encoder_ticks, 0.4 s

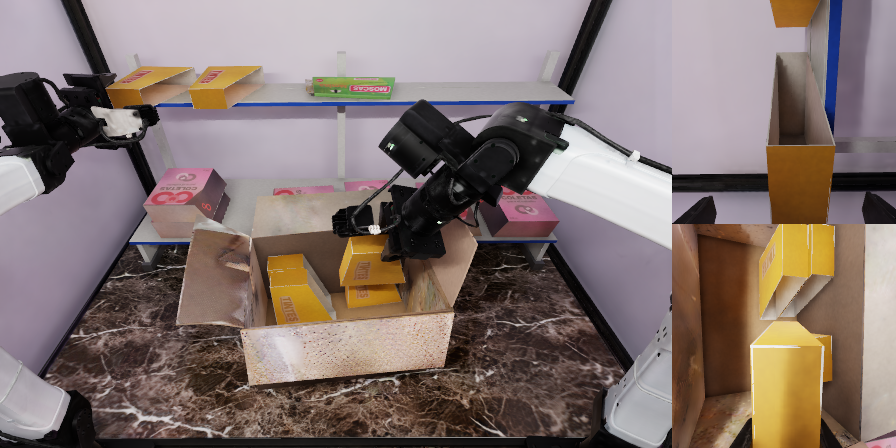R joints 61 95 106 -72 3 -43, 219 -73 274, 30 39 -87, 93 9 36, 30. L joints 9 88 77 12 18 90, 502 423 395, 99 -17 1, 1 0 -100, 85. Camera -173 0 653, 76 1 -65, 0 -100 -1
2747,3131,3257,1230,2079,1558,30,2146,3049,2927,2183,2256,3070,85

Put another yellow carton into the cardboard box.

2687,3178,3178,1287,2024,1520,29,2117,3130,3011,2179,2209,3073,83
